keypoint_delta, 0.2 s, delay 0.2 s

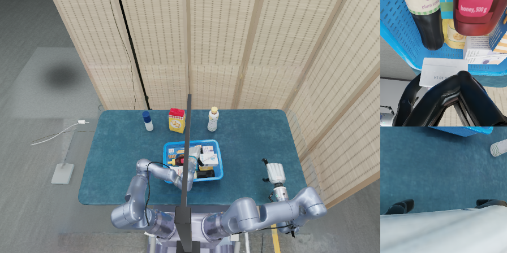R 393 1130 470, -41 80 43, -1 -48 88, 92, tips -17 76 136, -24 152 141, -29 79 91, -40 82 72, -55 80 61. L 61 1166 551, 67 74 -6, -1 9 100, 61, tips 17 86 126, 34 137 140, 32 78 86, 43 81 68, 57 78 58. Camera 1325, -1 83 56, 100 1 0

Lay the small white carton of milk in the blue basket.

R500500500500502496500498504t500501500i500499500 L499541500501496454500504546t500500500i500500500
